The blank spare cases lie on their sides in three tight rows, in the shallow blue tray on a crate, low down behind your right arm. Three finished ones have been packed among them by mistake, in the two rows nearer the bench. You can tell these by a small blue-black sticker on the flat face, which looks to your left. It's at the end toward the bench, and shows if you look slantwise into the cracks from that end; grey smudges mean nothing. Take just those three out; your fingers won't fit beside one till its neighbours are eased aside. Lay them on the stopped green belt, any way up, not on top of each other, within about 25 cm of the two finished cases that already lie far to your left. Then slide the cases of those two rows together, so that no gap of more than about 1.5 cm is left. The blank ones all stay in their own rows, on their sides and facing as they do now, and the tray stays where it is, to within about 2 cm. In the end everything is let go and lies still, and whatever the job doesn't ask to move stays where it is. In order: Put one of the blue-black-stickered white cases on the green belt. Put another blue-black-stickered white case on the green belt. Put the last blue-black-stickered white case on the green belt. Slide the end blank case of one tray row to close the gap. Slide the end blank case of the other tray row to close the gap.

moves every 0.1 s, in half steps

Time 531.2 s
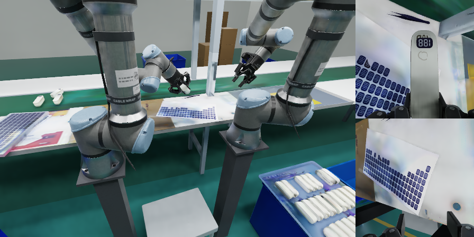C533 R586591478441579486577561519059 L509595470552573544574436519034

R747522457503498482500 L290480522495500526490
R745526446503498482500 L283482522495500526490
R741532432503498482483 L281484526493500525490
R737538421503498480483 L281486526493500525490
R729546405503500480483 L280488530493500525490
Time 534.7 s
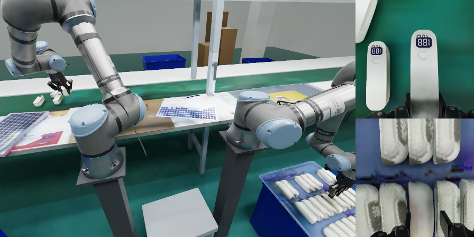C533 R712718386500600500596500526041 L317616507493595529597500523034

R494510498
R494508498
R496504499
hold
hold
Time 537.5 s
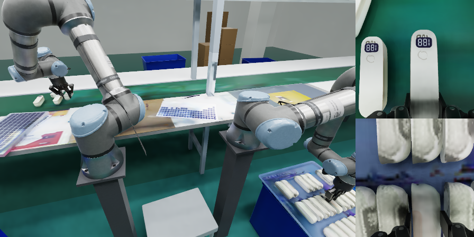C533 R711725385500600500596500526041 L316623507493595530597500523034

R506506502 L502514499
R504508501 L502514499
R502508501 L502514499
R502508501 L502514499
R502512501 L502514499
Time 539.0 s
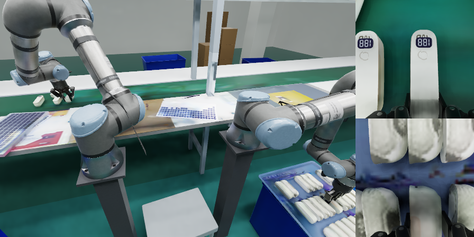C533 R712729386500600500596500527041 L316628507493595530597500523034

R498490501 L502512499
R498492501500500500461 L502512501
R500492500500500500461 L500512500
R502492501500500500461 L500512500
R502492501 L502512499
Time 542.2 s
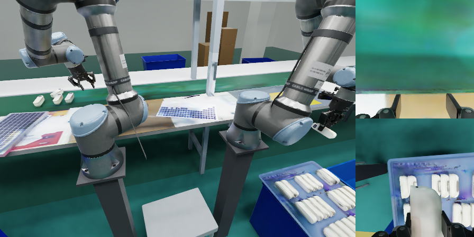C533 R684630425483598496596518523040 L365602495507594534596484523060

R361344637494500523490 L711450450503500480500
R349358643493500525490 L711450450503500480500
R336378646493500525490 L711452450505500481500
R327396647493500525490 L711454450505500481500
R314412642493500525490 L711456450505500481500
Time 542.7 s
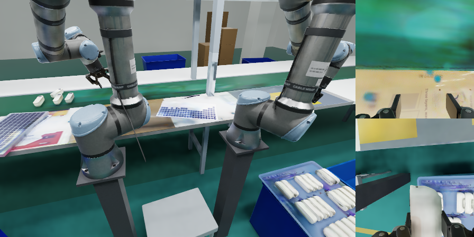C533 R661610447470595493592531523040 L397595488517592536594474522060

R305426637493500525490 L711460450505500481500
R292436624493500525490 L711464450503498480500
R283446613493500525490 L712466448504498478500
R273456594493500525490 L714470448504500478500
R266462582493500525490 L714474448504500478500
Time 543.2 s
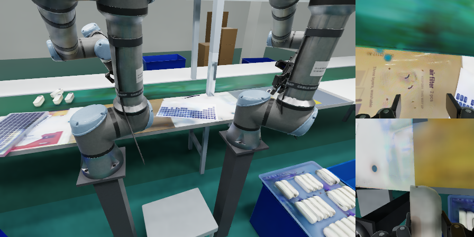C533 R631601466458590490587543521040 L429589481526589538590464522060

R260470566493500525490 L714478448506500479500
R256476555493500525490 L714480448506500477500
R254484541494500523490 L714484446507500475500
R252488533494500523490 L714486446507500473500
R251494520494500521490 L714490446508500471500
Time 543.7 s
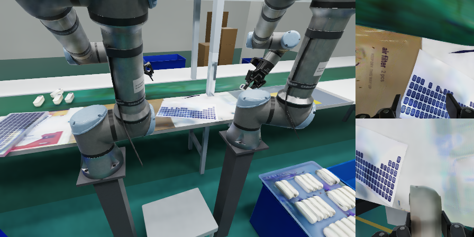C533 R594598475447584487581555520040 L461586474537583541585452521060

R249496511494500521490 L716494447508500471500
R249500505494500521490 L716498447506500470500
R250502499494500521490 L717502445506500470500
R251502497494500521490 L712506446506500470500
R252502493494500521490 L706508446506500470500
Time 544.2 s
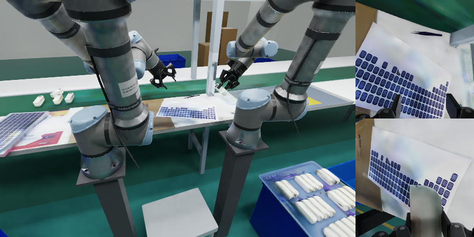C533 R557599477438577485575564518040 L493586466549575544577439519060

R273502493495498519490 L684510451505500474500
R293502492495498517490 L664510456504500476500
R339504491495498513490 L627508465505500483500
R378504493497500510490 L596506473504500486500
R421502494498500506490 L560504483502500492500
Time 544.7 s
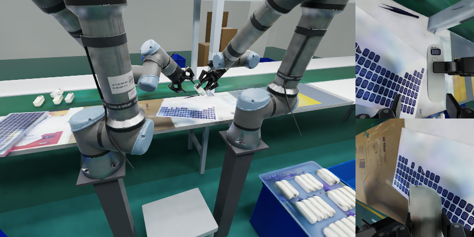C533 R528599477432572484570570517040 L516588460557568546570431517060

R454502494 L535502491
R476502496 L518500494
R488502497 L509500498
R495502497 L504500499
R497502497
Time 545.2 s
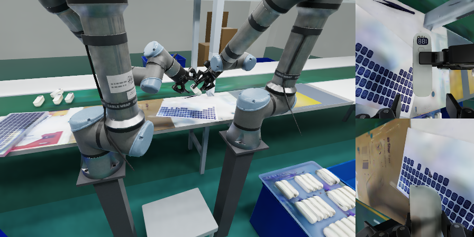C533 R524599477431571484569570517040 L519588459558568546569430517060

hold
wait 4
L507510506
L515518514
L536542530
L552562545
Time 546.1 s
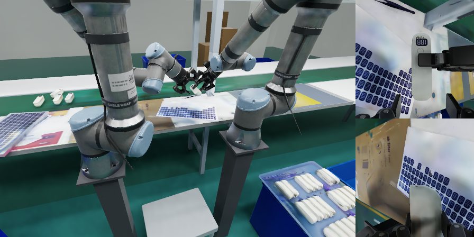C533 R524599476431571484569571517040 L521590461558568546569430517060

L556564546
L553560543
L538544528
L525528517
L514516510500500500460
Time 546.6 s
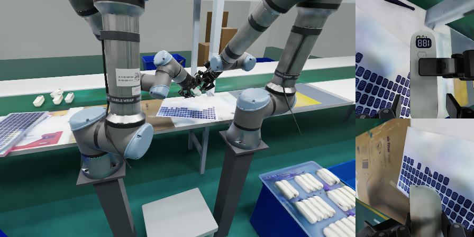C533 R524599476431571484569570517040 L528598467557568546569430517060

L507508504500500500460
L504504501500500500460
hold
L500500500500500500460
L500498500500500500466
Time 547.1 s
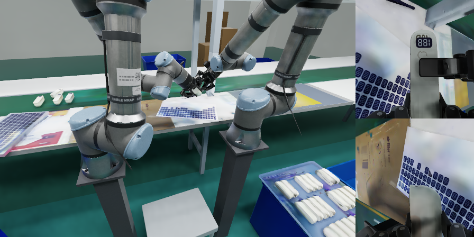C533 R524599476431571484569570517040 L528599467557568546569430517034

L500498500500500500466
L500498500500500500466
hold
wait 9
R500498500499500502519
R500498500499500502519
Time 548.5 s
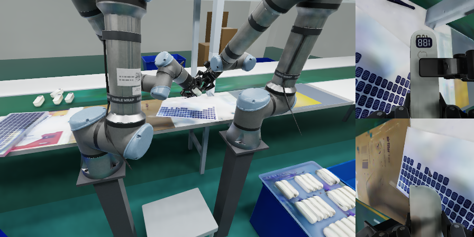C533 R524599477431571484569570517039 L528599467557568546569430517034

R508490502499500502519
R515482504500500500519
R541464509498500499519
R565446513500500500507
R598444513499504498500
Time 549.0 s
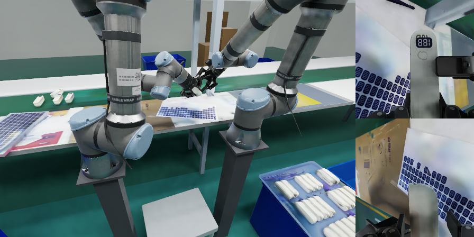C533 R528596478431571483569571516058 L529598467558568546569430517034

R624450509497510495500
R658466504496516491500 L484498500
R686480499495522488500 L470498503499500502490
R708490494493526486500 L430492507498500508490
R721496491491528485500 L394488512496502514490
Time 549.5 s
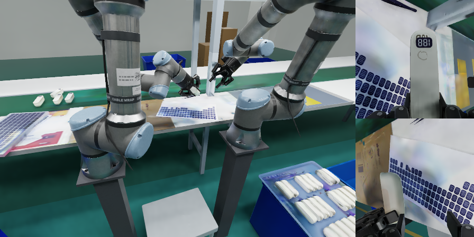C533 R552591479433573487573568508058 L525598468557568546570431517034

R729500487492530483500 L343482517495502519490
R733502486490530483500 L305478520494502523490
R734506480490532483500 L275476522493500525490
R735510476490532483500 L259476522493500527490
R734514466488532482500 L250478522492500529490
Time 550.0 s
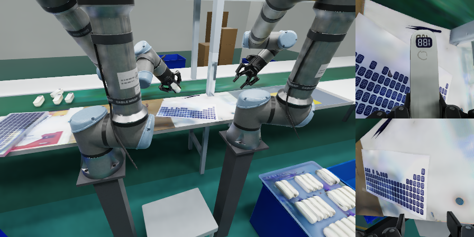C533 R587592477438578495579561493058 L495594471548576544578440519034

R732518457488534482500 L247480521492500529490
R728526441488536482483 L245484521492500529490
R723532428488536482483 L242484522492500529490
R716540409487540480483 L242486522493500527490
R707546395487540480490 L240488521493500525490
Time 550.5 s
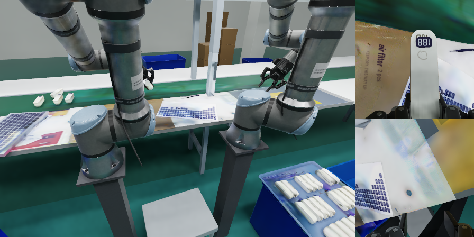C533 R621595469445584501581553474047 L457592475535584541586454521034

R695552377485542478489 L240492521494500523490
R686558364485544478500 L240494521494500521490
R669566350485544478500 L240498521495500519490
R656574338485544478500 L238502521495500517490
R639586331486544476500 L239506519495500517490
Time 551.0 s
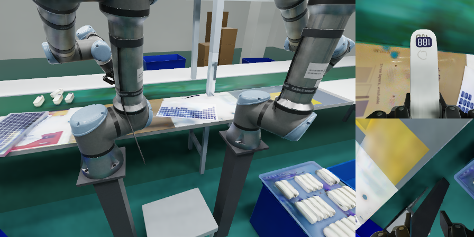C533 R648604449457590506578541453041 L418591479525589538591464522034

R622600325485544478500 L237508518495502517490
R603616324485546478500 L237512518495502517490
R589630325485546478500 L237514518495500517490
R569646328485544478500 L239518519495500517490
R554658332485544478500 L239518519495500517490
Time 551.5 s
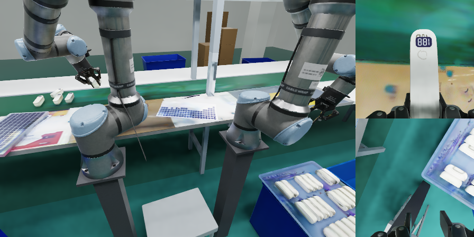C533 R665622424470595509569528433041 L378593482517592536594473523034

R534670337485542478500 L238520521495500517490
R520678344487542480500 L236520520495500517490
R503684352487540480500 L236520520495500517490
R489690359489538480500 L236520520495500517490
R477694366488538482500 L236522520495500517490
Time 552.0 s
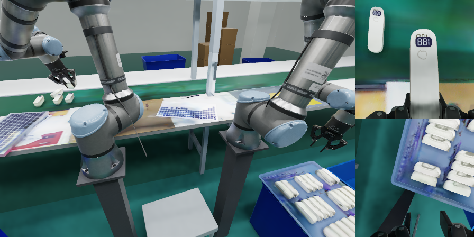C533 R668649401482598507555516418041 L339595485508594534596483523034

R470696370488536482500 L238522521496500515490
R464698375488536482500 L238522521496500515490
R462698376488536482500 L238522521496500515490
R459700380488536482500 L239524519495500517490
R458700382488536482500 L239524519495500517490
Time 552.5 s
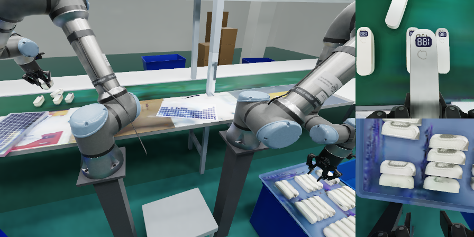C533 R665679382493600504540507408041 L300598489500595532597492524034

R461704395489532485500 L245542519494500517490
R466708407491528487500 L250558518494500517490
R474694431492520490500 L281582515495500511490
R478678449495512495500 L313602511498500508490
R483642469497506497500 L364598508
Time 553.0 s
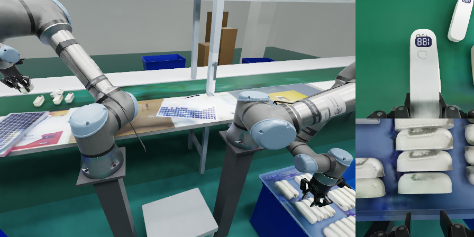C533 R661708370500600501528501404041 L265606491493595530597499524034

R489608480 L403588506
R492570490 L441562503
R495542495 L467540502
R497522497 L483524502
R497512497 L491514502
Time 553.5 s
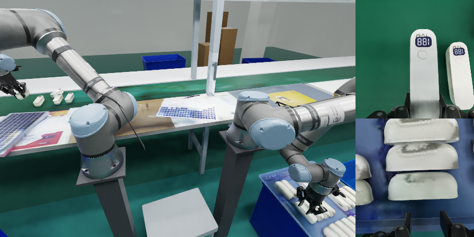C533 R660718368500600500527500404041 L256615492493595530597500524034

R497506497 L496510501
R499502498 L498506501
R498500499 L499504502
hold
hold
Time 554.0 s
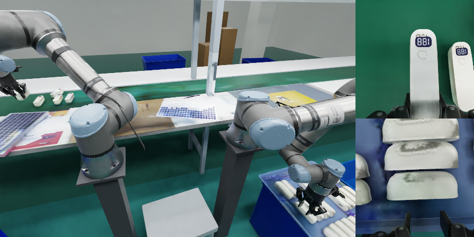C533 R659719368500600500527500404041 L255616492493595530597500524034

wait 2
R499504502 L500502500
R499512502 L500506500
R499518502 L500510500
R499526502 L500516500
R499528502 L502518499
R499530502 L502520499
R499532502 L502520499
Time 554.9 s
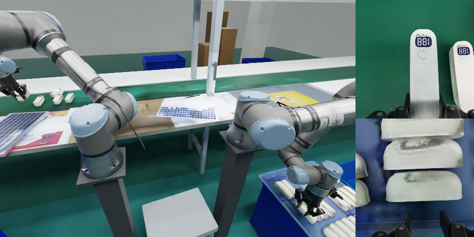C533 R659723368500600500527500404041 L255618492492595530597500524034

R502532501 L502520499
R504532501 L502520499
R506530502 L502520501
R514524504 L500520500
R519516505 L500518500
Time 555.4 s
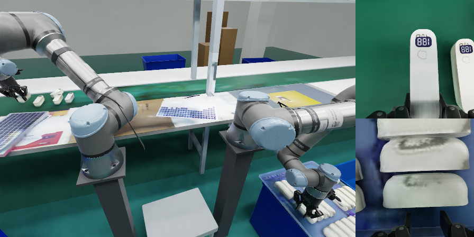C533 R660727369500600500527500404041 L255620492492595530597500524034

R523510506 L500518500
R527506507 L502518499
R529504508 L502518499
R533502509 L502518499
R535498509 L502518499
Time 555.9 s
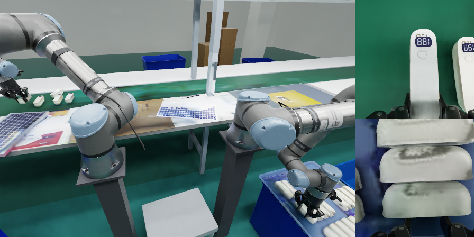C533 R662728370499600500527500404041 L255623492492595530597500524034

R539496510 L502518501
R539496510 L502518501
R539496508 L500516500
R539496508 L502516499
R539496508 L501516498
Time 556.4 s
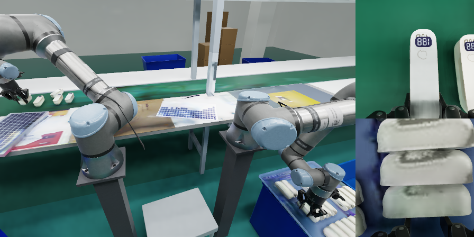C533 R667728371499600500527500404041 L255625492492595530597500524034

R539496508 L502516499
R539496508 L501516498
R539496508 L501516498
R539496508 L500516500
R539496510 L502514501
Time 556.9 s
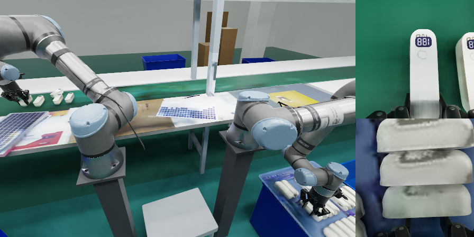C533 R671728372499600500527500404041 L255627492492595530597500524034

R539496510 L502514499
R539496510 L502514499
R539496508 L502514499
R539496508 L501514498
R537496508 L501512498
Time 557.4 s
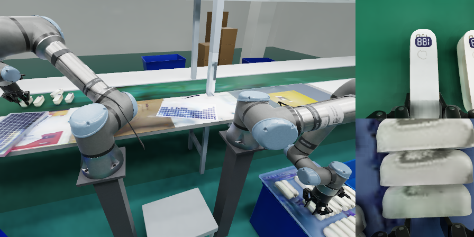C533 R675728373499600500527500404041 L255628492492595530597500524034

R531496506 L500512500
R524496504 L500512500
R518496503 L502512501
R514494504 L501512498
R512494503 L501512498
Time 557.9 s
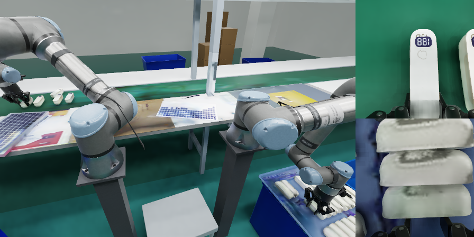C533 R678728374499600500527500404041 L255629492492595530597500524034

R510496503 L502514499
R506496502 L502512499
R504498501 L502512499
L502508499
L502508499
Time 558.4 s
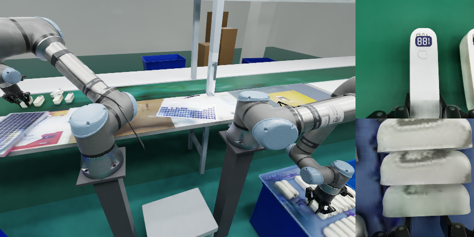C533 R679728374500600500527500404041 L255630492492595531597500524034

L503508497
L503508497
L503508497
L503508497
R496490499 L502508499498500499518
R496478499 L504508499498500499518
R492452500 L502508499498500499518
R487428501 L503506497499500498518
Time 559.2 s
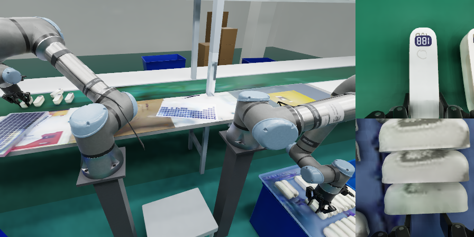C533 R679725374500600500527500404041 L255630492492595530597501524044

R474426514 L503496497499500498515
R460430527 L503482497
R434450555 L506448491
R413468579 L510416484
R388484605 L529380466501500502536
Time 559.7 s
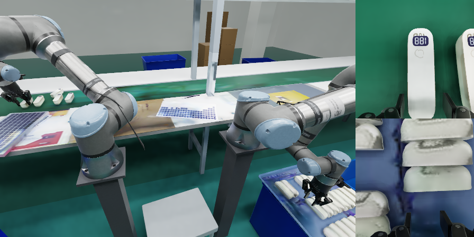C533 R672716380500600500527500404041 L256626491493595530597500524052

R366496624 L550360449502500501536
R361512623 L576350429500500500536
R365520614 L594346415500500500536
R392522588 L597358414500500500525
R415520565 L594372417500500500510
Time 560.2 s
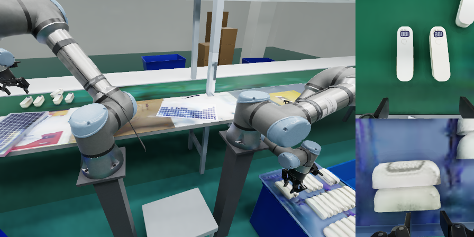C533 R654717398501600500527500404041 L266605481493595530597500524088

R442516539 L575402433
R463510521 L559426449
R477508509 L538452466
R485504502 L522470479
R490504499 L511482488
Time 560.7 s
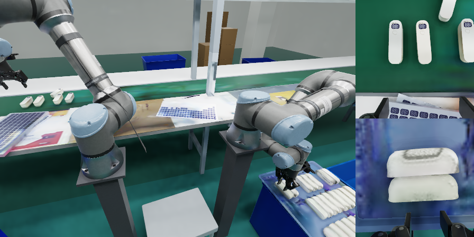C533 R649719402500600500527500404041 L274595474493595530597500524087

R492504498 L506490493
R493502496 L503494497
R495502497
hold
hold
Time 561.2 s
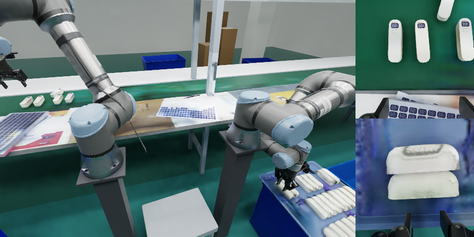C533 R648719402500600500527500404041 L275593473493595530597500524087

hold
hold
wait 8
R501510502
R501522502
R501538502
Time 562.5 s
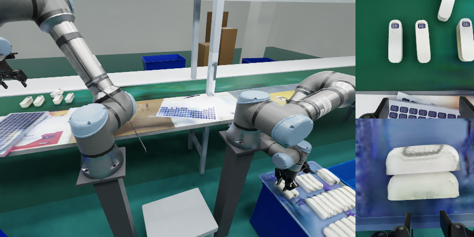C533 R649720402500600500527500404041 L275594474493595530597500524087

R499554502
R504554501
R508548502
R521536506
R535524509
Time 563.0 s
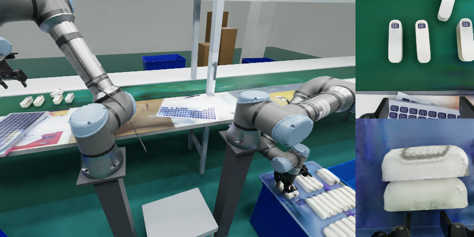C533 R650727402500600500527500404041 L275594474493595530597500524087

R545514512
R554508514
R563500519
R565498519
R565498519
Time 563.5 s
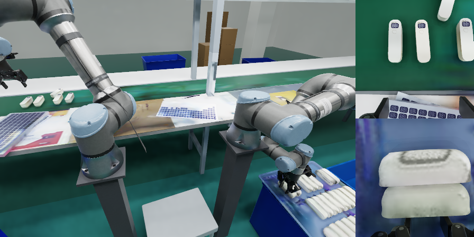C533 R657728404499600500527500404041 L275594473493595530597500524087

R565498519
R565498519
R565498519
R565498519
R565498519
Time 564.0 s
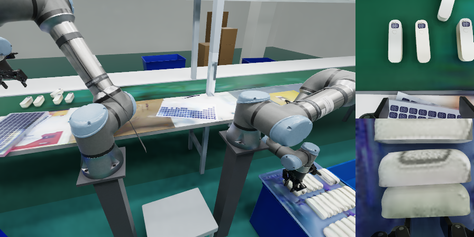C533 R666728407499600500527500404041 L275594473493595530597500524087

R565498519
R565498519
R567496520
R568496518
R562496516
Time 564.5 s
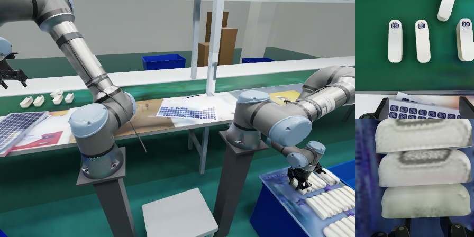C533 R675728409499600500527500404041 L275594473493595530597500524087

R558496515
R543498511
R529498509
R519498507
R511498505
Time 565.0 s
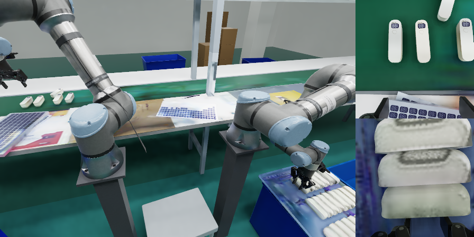C533 R681728411499600500527500404041 L275594473493595530597500524087

R508496502
R506496502
R506496502
R504498501
hold
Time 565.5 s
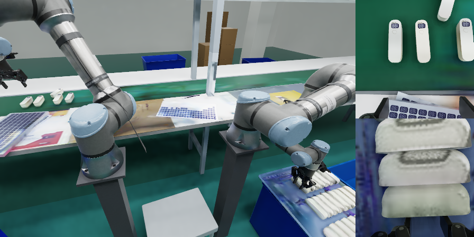C533 R681728411500600500527500404041 L275594473493595530597500524087

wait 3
R498488499
R496474499
R501434496500502500540
R503402495500502500540
R534370490500502500540
